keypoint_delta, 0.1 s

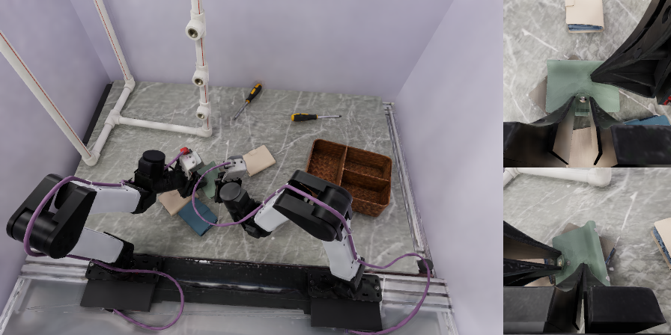R -91 853 470, -42 26 87, 90 26 35, 0. L -138 848 468, 77 43 47, 51 2 -86, 20. Camera 910, 2 85 52, 100 -2 0

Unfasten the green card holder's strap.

R503505499501506499501505499 L495480499492514497497514490
